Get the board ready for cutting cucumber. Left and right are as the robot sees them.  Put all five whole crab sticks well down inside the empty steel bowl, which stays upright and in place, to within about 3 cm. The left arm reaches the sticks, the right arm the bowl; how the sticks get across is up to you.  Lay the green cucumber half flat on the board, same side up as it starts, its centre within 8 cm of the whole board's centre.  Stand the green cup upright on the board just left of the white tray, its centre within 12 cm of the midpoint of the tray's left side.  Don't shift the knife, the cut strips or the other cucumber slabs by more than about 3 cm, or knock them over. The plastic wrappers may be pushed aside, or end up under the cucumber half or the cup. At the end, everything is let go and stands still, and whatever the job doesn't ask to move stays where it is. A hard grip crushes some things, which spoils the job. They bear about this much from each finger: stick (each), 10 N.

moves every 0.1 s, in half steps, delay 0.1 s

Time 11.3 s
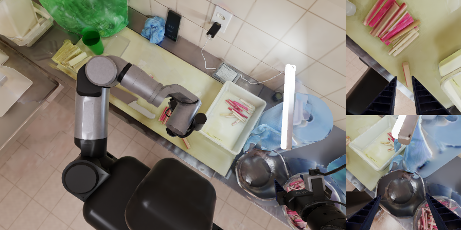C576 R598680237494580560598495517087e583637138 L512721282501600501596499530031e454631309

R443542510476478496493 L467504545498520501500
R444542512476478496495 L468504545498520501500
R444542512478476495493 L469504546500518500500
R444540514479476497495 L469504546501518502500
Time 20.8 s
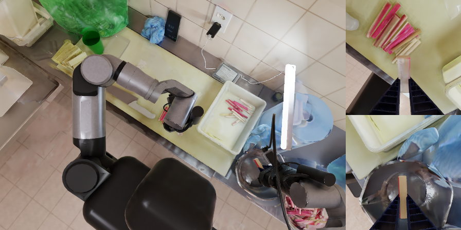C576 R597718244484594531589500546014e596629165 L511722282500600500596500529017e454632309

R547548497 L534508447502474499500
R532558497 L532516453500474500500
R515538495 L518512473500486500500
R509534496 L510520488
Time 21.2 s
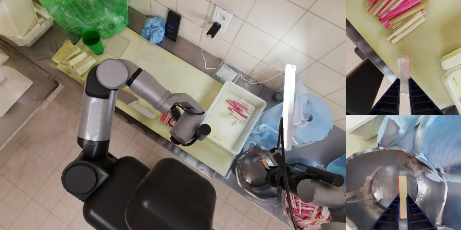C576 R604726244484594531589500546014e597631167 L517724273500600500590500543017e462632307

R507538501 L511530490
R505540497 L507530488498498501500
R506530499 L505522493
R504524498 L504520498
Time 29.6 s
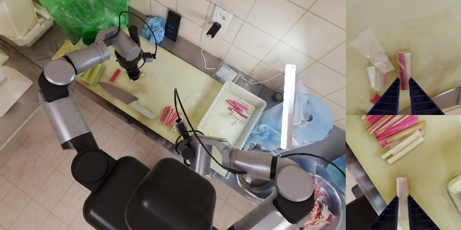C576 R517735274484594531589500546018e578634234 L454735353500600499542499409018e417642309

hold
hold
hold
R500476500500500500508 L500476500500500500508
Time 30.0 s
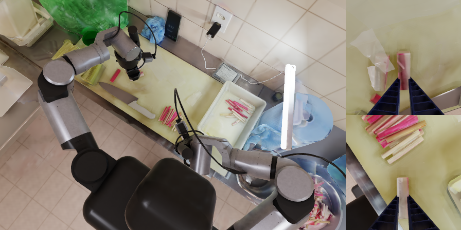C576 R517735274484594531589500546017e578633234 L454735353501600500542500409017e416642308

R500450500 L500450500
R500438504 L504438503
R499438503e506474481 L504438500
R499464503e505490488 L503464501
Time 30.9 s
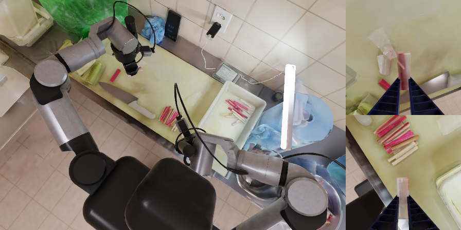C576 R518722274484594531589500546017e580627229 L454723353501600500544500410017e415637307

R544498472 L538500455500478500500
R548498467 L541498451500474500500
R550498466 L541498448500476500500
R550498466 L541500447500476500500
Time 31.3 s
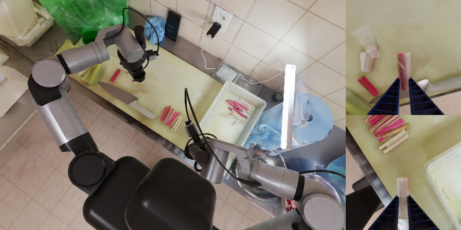C576 R527721268484594531589500546017e587627219 L461723343500600500560500420017e415636307

R550496466 L542500446500476500500
R550496466 L543500447500476500500
R548498467 L543500447500476500500
R548498467 L543500447500476500500
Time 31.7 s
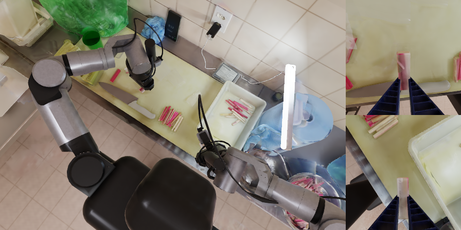C576 R538720262484594531589500546017e594626206 L470723332500600500576500434017e417635307

R550496466 L542500446502476499500
R550496466 L543498447502474499500
R548498467 L542498446499476498500
R549498469 L543498447499476498500
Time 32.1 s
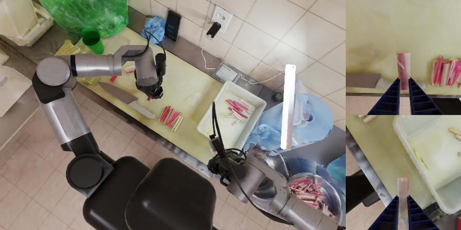C576 R549719255484594531589500546017e597627191 L479723321500600500588500452017e421634308

R552496470 L543498447500474500500
R553496472 L545498447500474500500
R557498476 L542498446501476497500
R559498480 L542498446501476497500
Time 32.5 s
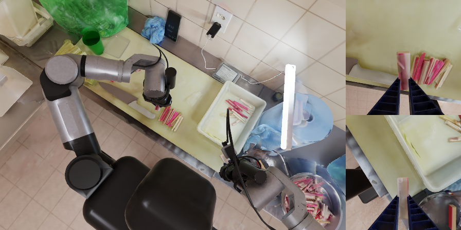C576 R560718249484594531588500547017e598627177 L487723310500600500596500472017e427634310

R561498483 L542498446500476500500
R560498486 L545498447500476500500
R561498488 L545498447499474498500
R562498490 L542498446499474498500
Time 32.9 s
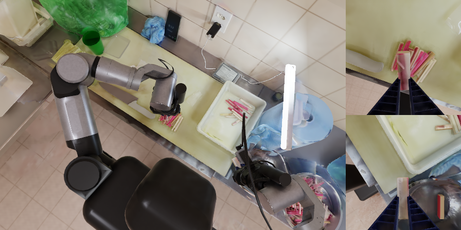C576 R572717246484594531588500547017e596628167 L496723299500600500600500492017e435633311

R562498490 L542498446500476500500
R564500489 L542498446500476500500
R564502489 L543498447501474497500
R564502489 L542498446501474497500
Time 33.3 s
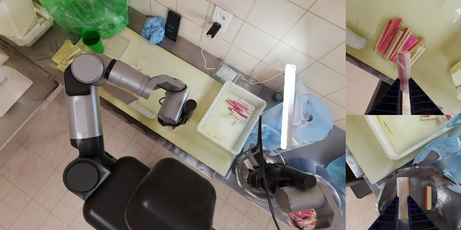C576 R586717243484594531588500547017e595629162 L506722287500600500599500516017e447632310

R560512490 L542498446500476500500
R558524491 L543498447500476500500
R544540494 L543504452499472498500
R533548495 L541510453499470498500
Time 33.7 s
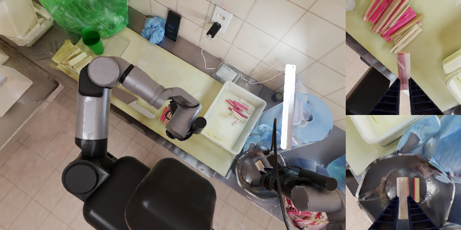C576 R596720242484594531589500546017e595630162 L513723277500600500594500533017e457631308

R518532496 L524508472502482499500
R512530496 L514520484
R509534500 L512530488500496500500
R507536496 L509532487
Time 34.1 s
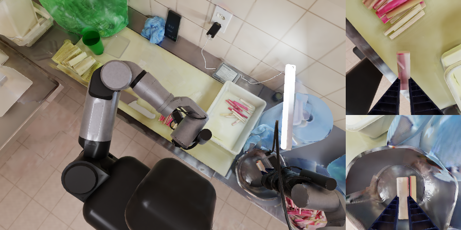C576 R600728241484594531589500546017e597631164 L519727271500600501590500544017e465632306

R506526499 L507522492
R504520498 L504520496
R504518498 L504518498
R504516498 L500516500
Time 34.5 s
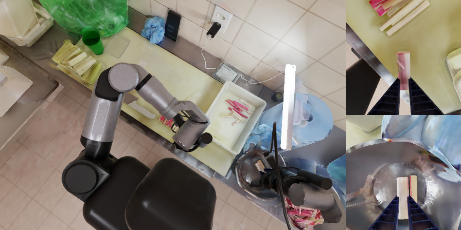C576 R600732241484594531589500546017e597632166 L519731270500600501590500544017e468635306

R504512500 L502514499
R504510500 L502512499
R504510500 L502510499
R504512498 L500512500
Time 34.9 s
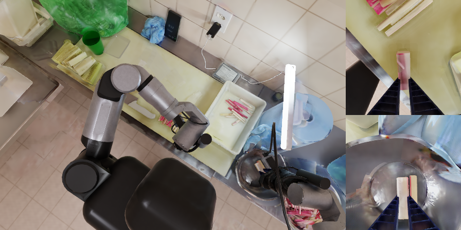C576 R601735241484594531589500546017e598633167 L520733269500600501590500544017e469636306

R504512498 L500512500
R502508499 L500508500
hold
hold
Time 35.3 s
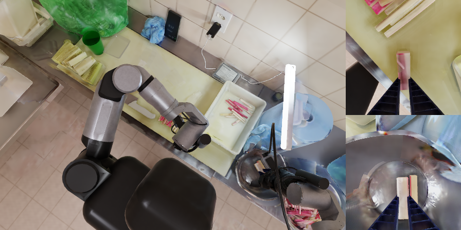C576 R601736241484594531589500546017e598633167 L519735270500600500590500544017e469637306

hold
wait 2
R502500499500500500515 L502500499500498500515
R502500499500500500515 L502500499500498500515
R500500500500500500508 L500500500500500500508
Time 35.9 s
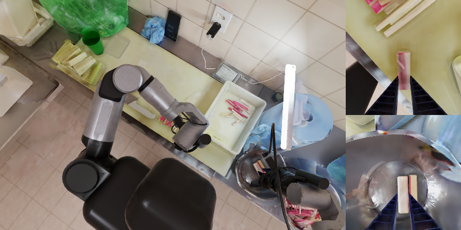C576 R601736241484594531589500546026e598633167 L520735269500600500589500545027e469637306

hold
hold
hold
R498484501 L500476500
R494468501 L500454500
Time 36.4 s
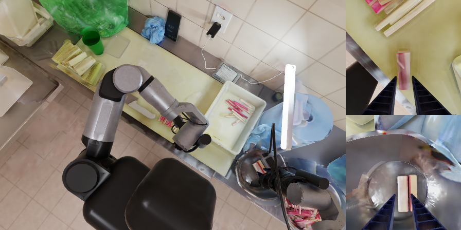C576 R601736241484594530589500546031e598633167 L519734269500600500589500545031e469637306

R493452504 L495440507
R490446503 L487436513
R487444504 L471454528501508497500
R481446507 L459474538501516497500
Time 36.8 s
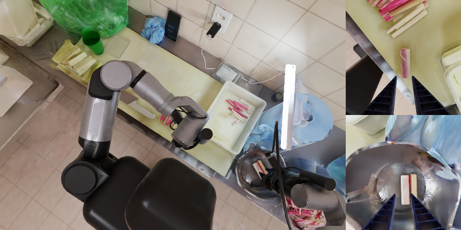C576 R599727241484594530589501546031e596631164 L517723272500600500590500544031e463631307

R470454508 L448492544501518502500
R461460508 L451500544499516503500
R453474510 L447504546498514501500
R450484511 L444504545500514500500
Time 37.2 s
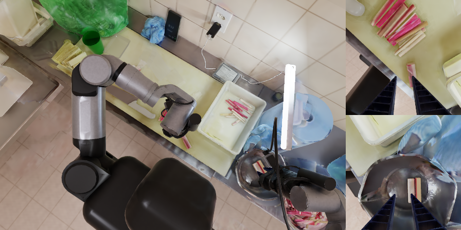C576 R592718242484594531589500545031e595630162 L506721283501600500595499531031e448630310

R446494509 L446504544501514502500
R444498510 L448504544501514502500
R444500510 L447504546500514500500
R444500510 L447504546498514501500
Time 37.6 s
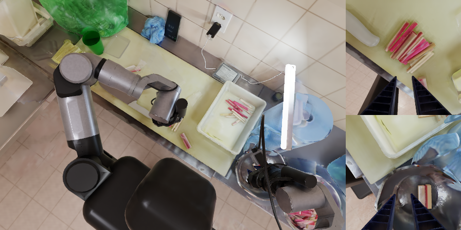C576 R582717244484594530589501545031e595629163 L497722292501600501598499521031e436631310

R444500510 L447504546499514503500
R443500510 L448504548501512502500
R444500512 L448504548500512500500
R444500514 L448504548500512500500
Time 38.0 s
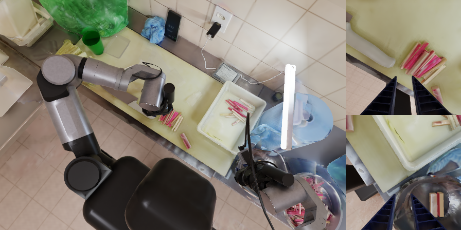C576 R571718246484594530589501545031e597628168 L487722301501600500600499510031e424632308

R448502517 L448502548501512502500
R447502519 L448502548501514502500
R448502521 L448504548498512501500
R449504523 L448504548498512501500
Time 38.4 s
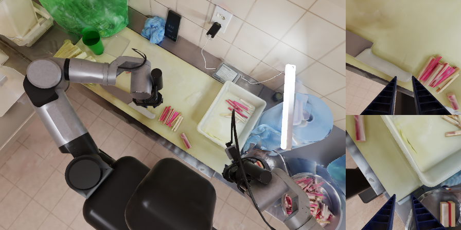C576 R560719249484594530589501545031e598628177 L476723312501600500600499498031e415632305

R450504525 L448504548501512502500
R451504527 L448502548501512502500
R453504527 L448502548500512500500
R454504529 L448502548500512500500
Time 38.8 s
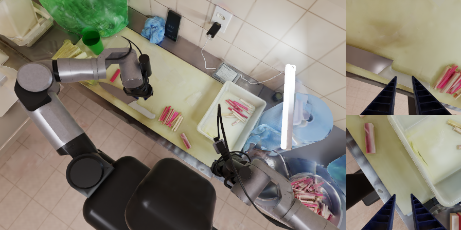C576 R550720254484594530589501545031e598627190 L465723322501600501599499487031e409633302

R455504531 L448504548498512501500
R455504531 L450504547498512501500
R455504531 L448504548500512500500
R455504531 L447502546500512500500
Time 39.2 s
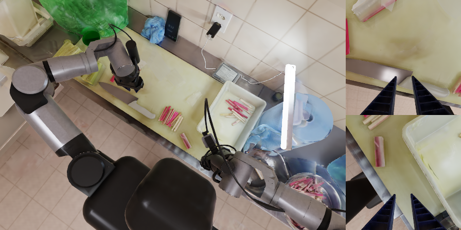C576 R540722260484594530589501545031e595627204 L455724332501600500597499475031e405633300

R455504531 L448502548501512502500
R455504531 L448502548501512502500
R455504531 L447502546498512501500
R457504530 L449502545498510501500
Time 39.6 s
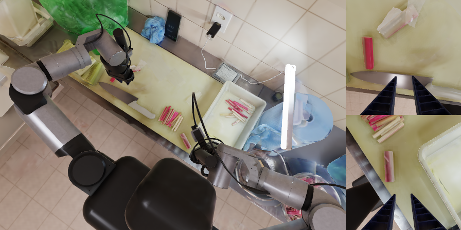C576 R530723265484594530589501546031e590628216 L444724342501600500593499464031e404634300

R477502520 L469502528
R479500517 L475502521500506500500
R476500519 L472502525500510500500
R476500519 L470502526500506500500
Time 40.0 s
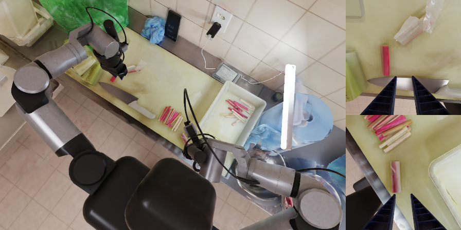C576 R524724269484594530589501546031e585628223 L437725349501600500591499458031e404635300

R483500515 L479502517
R487500513 L482502513498502501500
R490500512 L486502512498504501500
R491498509 L489502510
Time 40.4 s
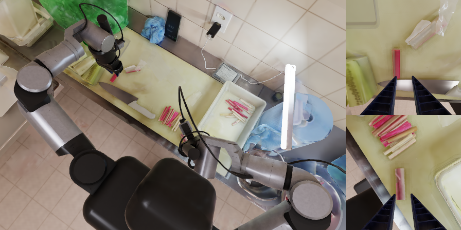C576 R520725272484594530589501546031e582629228 L433725353501600500589499455031e405636301

R493498508 L490502507500502500500
R493498508 L492500506
R495500507 L492500506500502500500
R494498505 L492502506
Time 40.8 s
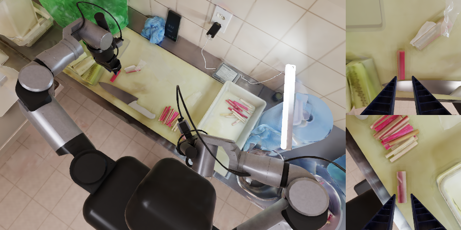C576 R518725273484594530589501546031e581629229 L431725354501600500588499453031e405636301

R494498505 L494502505498502501500
R496498506 L496500504
R498498505
hold
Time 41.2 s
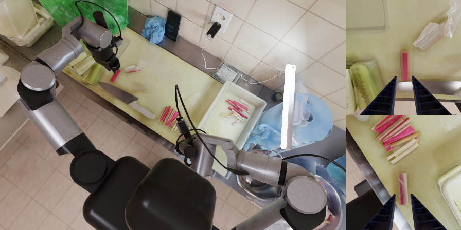C576 R517725273484594530589500546031e580629230 L430725356500600500588500452031e406637302

hold
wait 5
R499522503 L501522502
R496542504 L502544504
R496552497 L500552500
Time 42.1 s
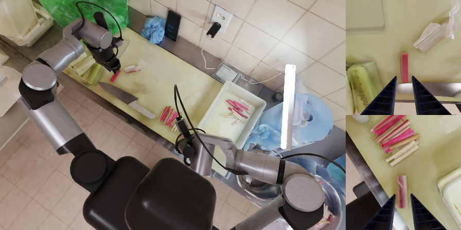C576 R517727275484594531589500546031e580631231 L430728356501600500588499452031e407637303

R499550498 L498548501
R501532497497502499495 L498528501500502500495
R500512496497502499495 L498508501500500500495
R501502497498500501495 L499500503502500499495
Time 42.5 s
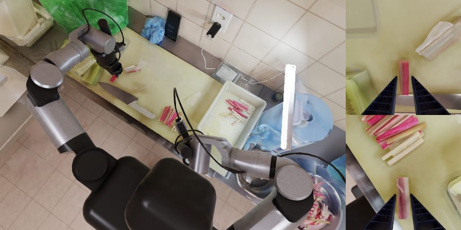C576 R517735274485594531589500545027e579636234 L430736356500600499587499451027e408640304

R502500499500500500495 L500500500502500499495
R502500499500500500495 L500500500500500500495
R501500497500500500495 L500500500500500500495
R501500497500500500495 L500500500500500500495
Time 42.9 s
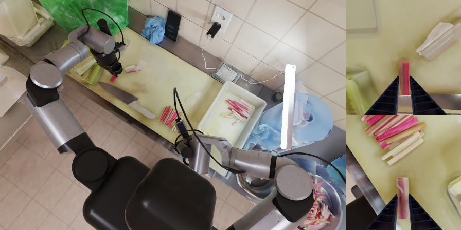C576 R517735274484594530589500545020e579636234 L430736356501600500587499451020e408640304

R500500500500500500495 L500500500500500500495
R500500500500500500495 L500500500500500500495
L500500500500500500495
hold
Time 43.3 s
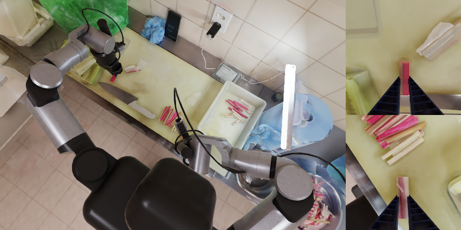C576 R517735274485594530589500546017e579635234 L430736356501600500587499451016e408640304

hold
R500476500500500500508 L500474500500500500508
R500450500 L500450500
R498438505 L502438504
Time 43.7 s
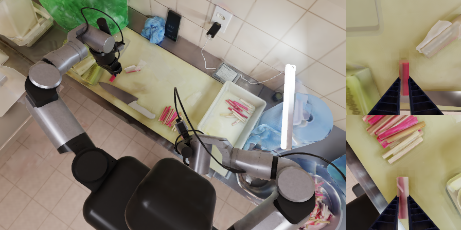C576 R517732274485594530589500545017e579634233 L430732356500600499587499452016e408639303

R497438504 L504438503
R499462503 L504462503
R499488503 L504488503
hold
